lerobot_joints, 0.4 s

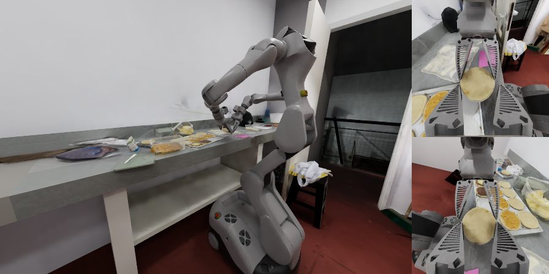R joints -39 -60 -52 -111 17 -17 52, 445 -29 83, 7 68 -73, 98 9 18, 93. L joints 53 54 39 -122 -11 34 -47, 437 9 76, 19 -66 -73, -98 -9 -17, 107. Camera -410 910 300, 76 -61 -22, -63 -78 0
{"right_j1.pos": -38.8, "right_j2.pos": -60.0, "right_j3.pos": -51.7, "right_j4.pos": -111.0, "right_j5.pos": 16.7, "right_j6.pos": -17.4, "right_j7.pos": 52.5, "right_grip.pos": 78, "left_j1.pos": 53.1, "left_j2.pos": 54.0, "left_j3.pos": 38.9, "left_j4.pos": -121.7, "left_j5.pos": -11.1, "left_j6.pos": 34.5, "left_j7.pos": -47.3, "left_grip.pos": 89}

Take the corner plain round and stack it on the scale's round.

{"right_j1.pos": -39.0, "right_j2.pos": -60.0, "right_j3.pos": -51.8, "right_j4.pos": -110.9, "right_j5.pos": 16.6, "right_j6.pos": -17.2, "right_j7.pos": 52.6, "right_grip.pos": 76, "left_j1.pos": 53.1, "left_j2.pos": 53.9, "left_j3.pos": 39.0, "left_j4.pos": -121.7, "left_j5.pos": -10.9, "left_j6.pos": 34.7, "left_j7.pos": -47.1, "left_grip.pos": 90}
